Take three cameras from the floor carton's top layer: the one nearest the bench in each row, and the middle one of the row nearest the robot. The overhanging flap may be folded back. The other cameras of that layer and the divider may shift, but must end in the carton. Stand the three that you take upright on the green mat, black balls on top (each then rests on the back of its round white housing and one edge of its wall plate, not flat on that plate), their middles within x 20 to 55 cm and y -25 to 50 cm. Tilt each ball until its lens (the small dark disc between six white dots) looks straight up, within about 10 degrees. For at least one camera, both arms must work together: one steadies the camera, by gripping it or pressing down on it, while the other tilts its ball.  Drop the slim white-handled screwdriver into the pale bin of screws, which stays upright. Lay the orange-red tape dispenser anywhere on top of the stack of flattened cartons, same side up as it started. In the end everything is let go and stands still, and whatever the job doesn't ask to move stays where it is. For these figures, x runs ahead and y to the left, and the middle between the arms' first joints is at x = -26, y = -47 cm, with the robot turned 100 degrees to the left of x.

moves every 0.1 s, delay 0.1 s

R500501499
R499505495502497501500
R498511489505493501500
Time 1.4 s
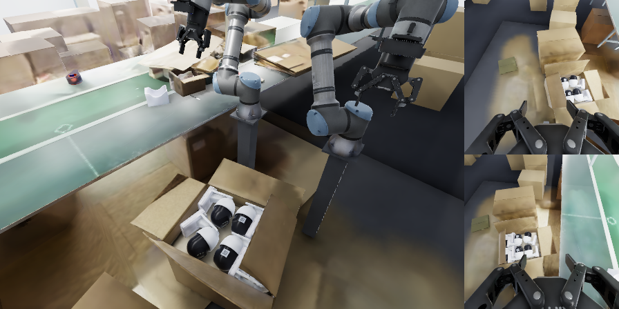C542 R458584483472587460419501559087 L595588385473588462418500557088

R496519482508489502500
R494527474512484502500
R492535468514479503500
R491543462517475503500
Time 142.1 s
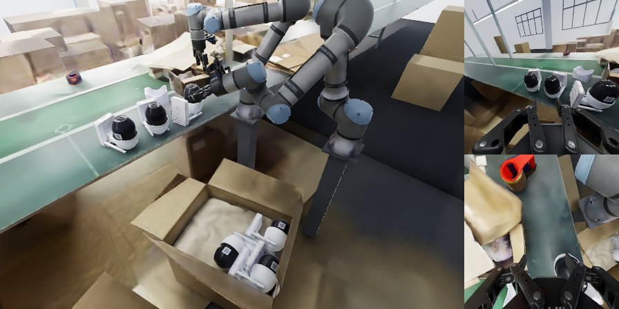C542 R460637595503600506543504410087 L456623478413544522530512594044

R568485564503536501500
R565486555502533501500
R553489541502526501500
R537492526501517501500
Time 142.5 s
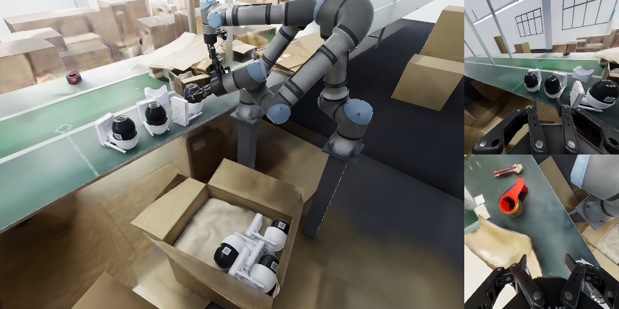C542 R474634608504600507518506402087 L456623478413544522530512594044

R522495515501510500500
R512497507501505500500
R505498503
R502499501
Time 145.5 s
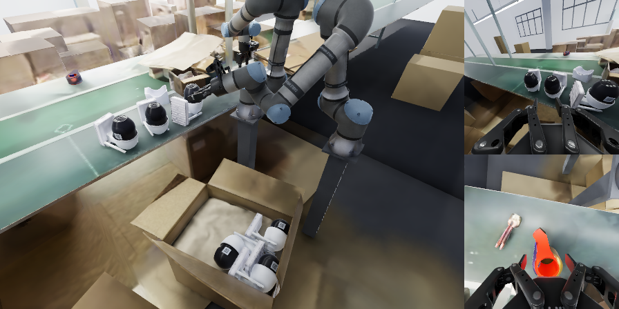C542 R521659651500600500443500418087 L456623478413544522530512594044

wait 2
R498513502
R497543504
R498571504
R499578502
R499563500
R500542498
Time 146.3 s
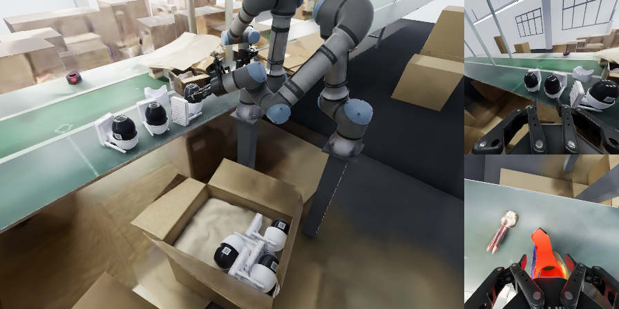C542 R521673652500600500443500418087 L456623478413544522530512594044

R500523498
R500511499
R500505500
hold
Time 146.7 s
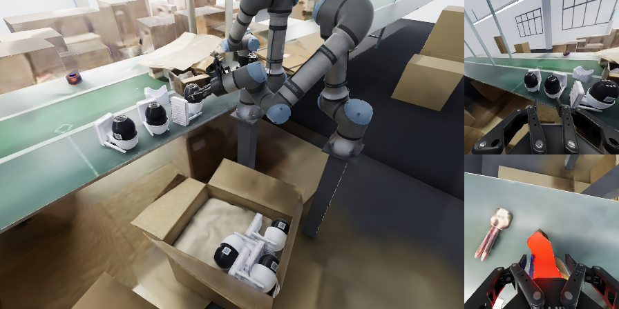C542 R521680651500600500443500418087 L456623478413544522530512594044

hold
hold
hold
hold
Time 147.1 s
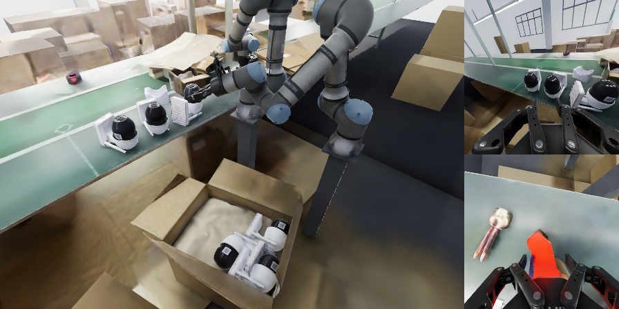C542 R521681651500600500443500418087 L456623478413544522530512594044

R500499500500500499460
R500499500500500499460
R500499500500500500460
hold
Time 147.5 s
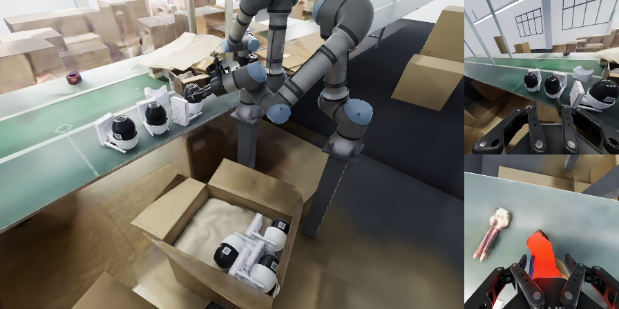C542 R521681651500600500443500418081 L456623478413544522530512594044

R500499501500500500460
R500499501500500500460
R500499501500500500460
R500500500500500500460
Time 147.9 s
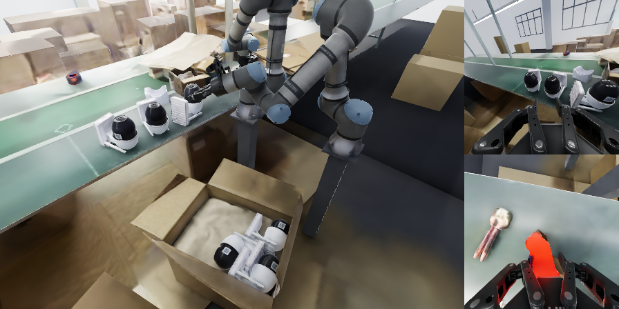C542 R521681651500600500443500418061 L456623478413544522530512594044

R500500500500500500460
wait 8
R507484511502504498490
R522452530507512495490
R530434539510517493490
R527441535509515494490
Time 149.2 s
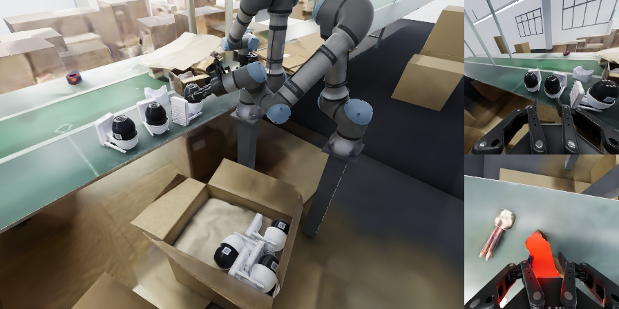C542 R522677654502600502440503420061 L456623478413544522530512594044

R520456524507511496490
R512474514504506498490
R506486507502503499490
R503493504
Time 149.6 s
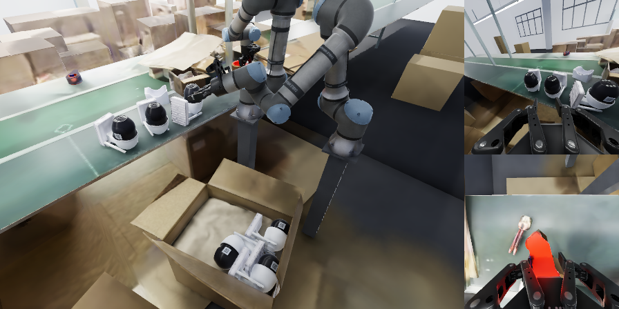C542 R528665661506599508433510427061 L456623478413544522530512594044

R501497502
hold
hold
hold
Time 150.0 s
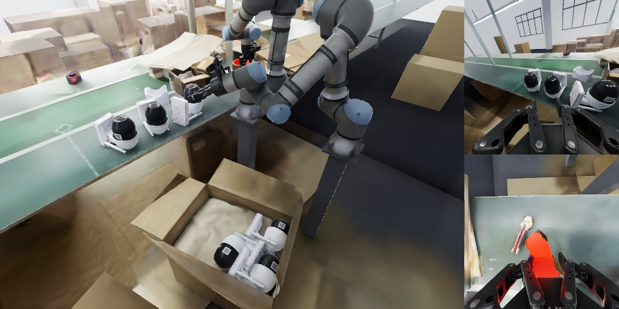C542 R528664661507599508432511427061 L456623478413544522530512594044

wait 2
R502500503
R507496513499502500490
R517492528499504500490
R530487546498506501490
R546483564498509501490
R565482578497511502490
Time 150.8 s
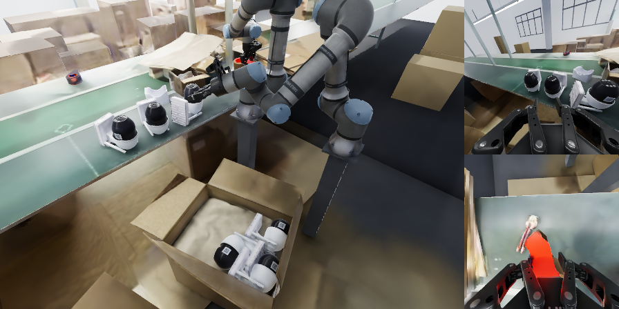C542 R532662667507599508430510429061 L456623478413544522530512594044

R585483588497513502490
R572488569497511502490
R588491570497512502490
R604494568497513503490
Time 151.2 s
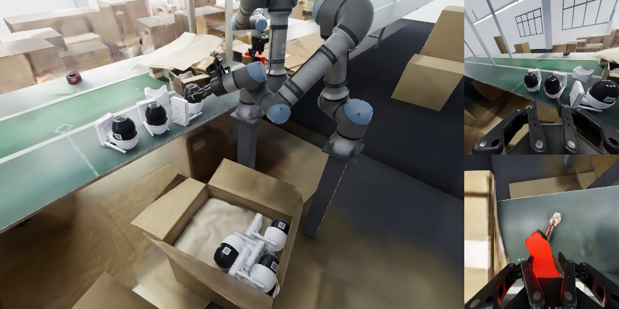C542 R548658686506600505424508436061 L456623478413544522530512594044

R586497553498510502490
R603500552498511503490
R616504547498512503490
R595504535498509503490
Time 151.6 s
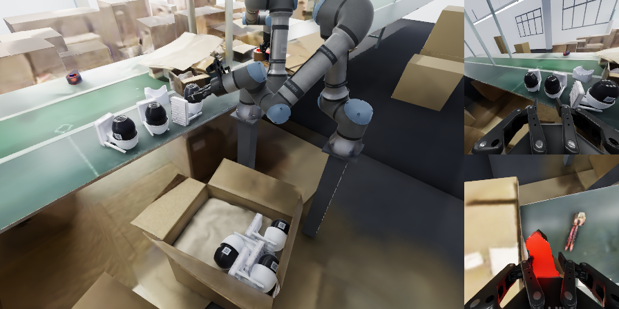C542 R571657700504600502418505443061 L456623478413544522530512594044

R606507530498510503490
R609510523499510503490
R611512517499510503490
R603512511499509502490
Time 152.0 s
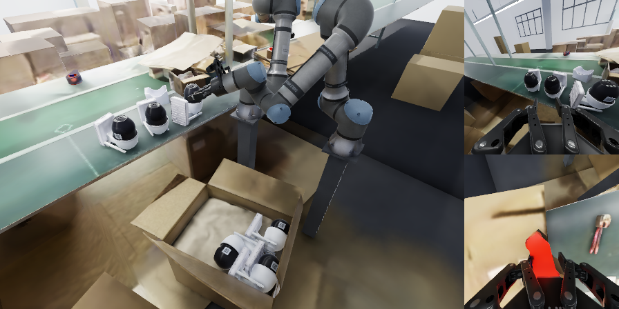C542 R596658708502600501413502451061 L456623478413544522530512594044

R581511506499507502490
R554508502499505501490
R532505501
R516503500
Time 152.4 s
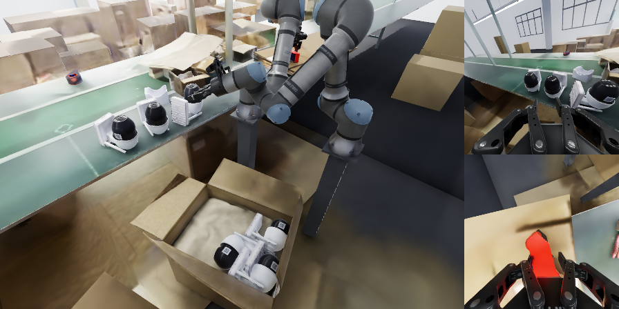C542 R617660710500600500410500456061 L456623478413544522530512594044

R508502500
R504501500
R502501499
hold
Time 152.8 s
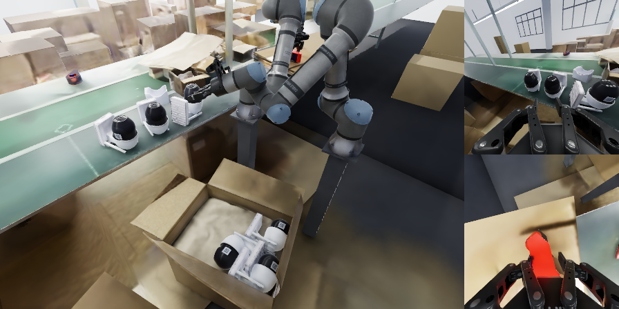C542 R620661710500600500410500457061 L456623478413544522530512594044

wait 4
R499501500
R499502500
R499503500
R499503501
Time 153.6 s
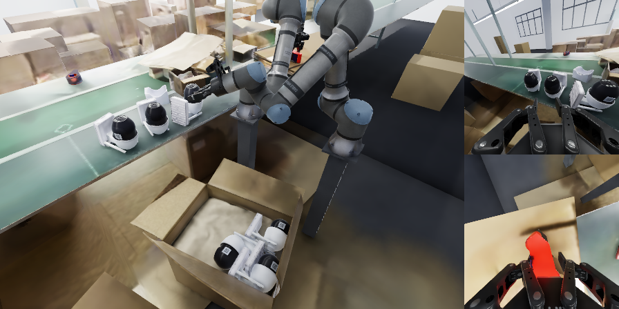C542 R620661710500600499410500457061 L456623478413544522530512594044

R499503501
R499504501
R499504501501499500490
R499504501
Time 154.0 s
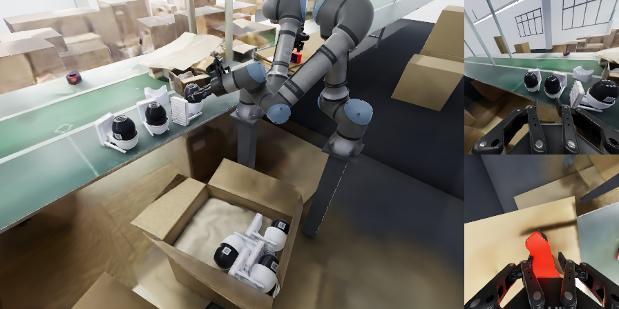C542 R620662710500600500410500457061 L456623478413544522530512594044

R499504501
R499503501
hold
hold
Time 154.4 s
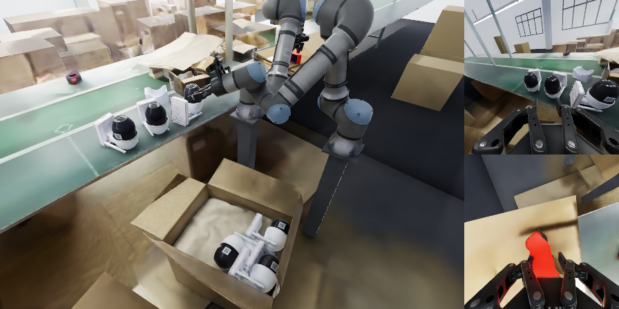C542 R620663710500600500410500457061 L456623478413544522530512594044

hold
R499500501500500500527
R499499501500500500527
R499499501500500500527
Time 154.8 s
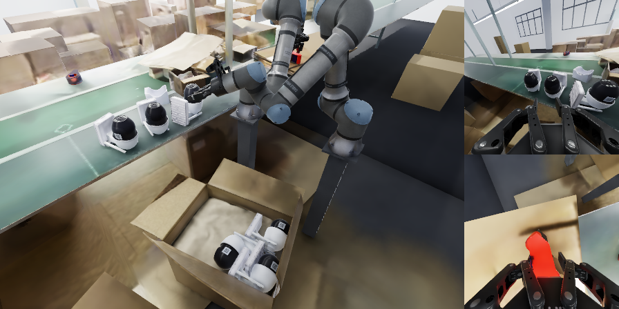C542 R620663710500600500410500457061 L456623478413544522530512594044

R500499500500500500527
R500499500500500500527
R500499500500500500514
hold
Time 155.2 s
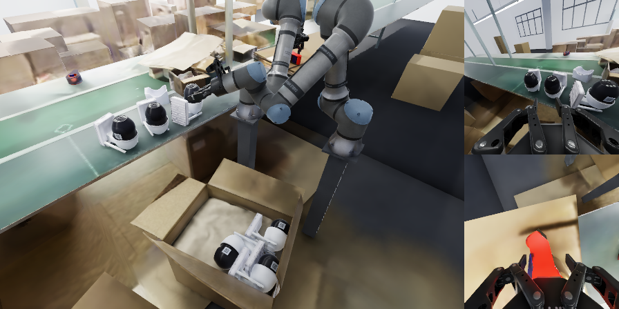C542 R619663710500600500410500457087 L456623478413544522530512594044

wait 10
R501478501
R502436501
R501415499
R501424499
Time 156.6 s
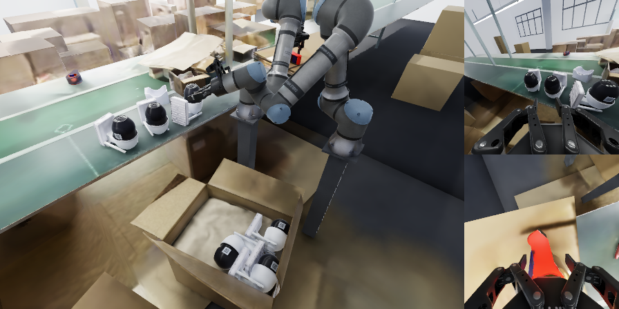C542 R619658711500600500410500457087 L456623478413544522530512594044

R501445498
R500468498
R501484498
R501492499
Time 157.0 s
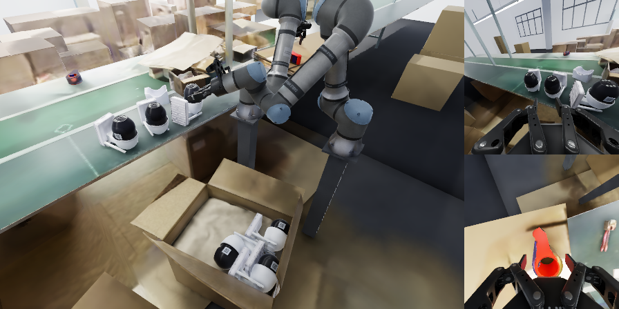C542 R619643711500600500410500456087 L456623478413544522530512594044

R501497499
hold
R501502500
R500503500
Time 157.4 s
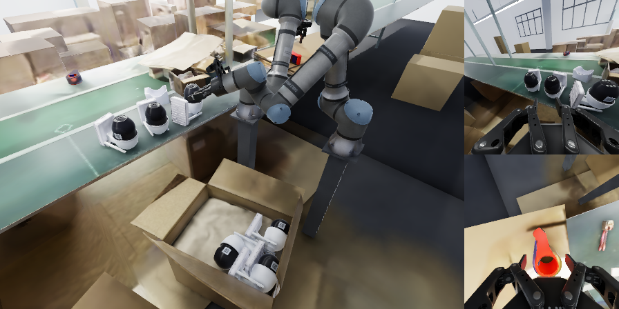C542 R620640710500600500410500456087 L456623478413544522530512594044

R500503500
R500503501
R500503500
R500502500
R500502500
hold
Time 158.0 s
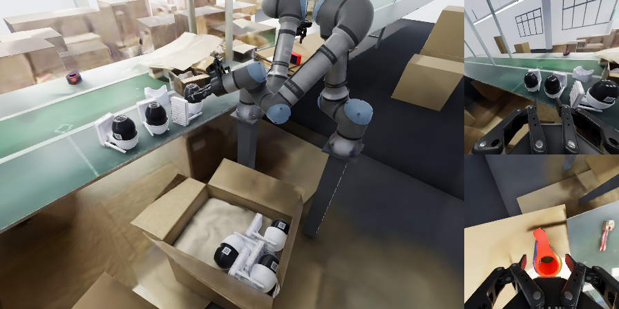C542 R620641710500600501410501457087 L456623478413544522530512594044

hold
hold
hold
hold
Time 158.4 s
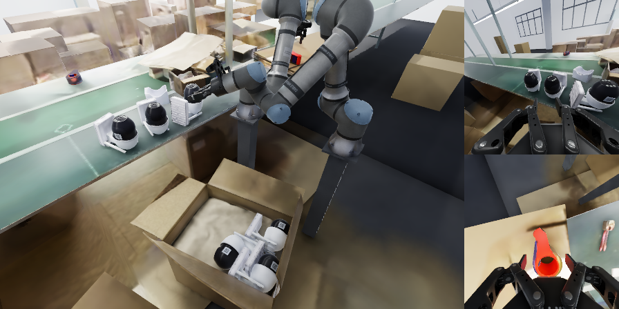C542 R620641710500600500410500457087 L456623478413544522530512594044

hold
hold
hold
hold
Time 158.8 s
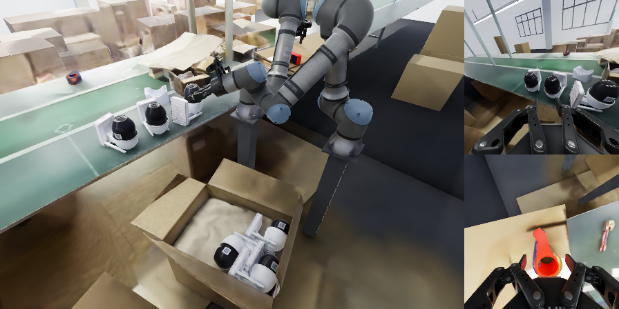C542 R620641710500600500410500457087 L456623478413544522530512594044

hold
hold
hold
hold
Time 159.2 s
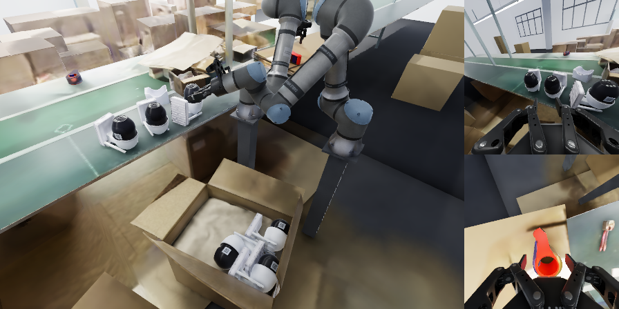C542 R620641710500600500410500457087 L456623478413544522530512594044

hold
hold
hold
hold
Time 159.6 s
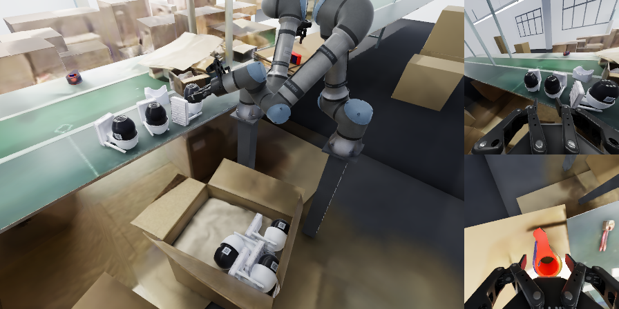C542 R620641710500600500410500457087 L456623478413544522530512594044

done
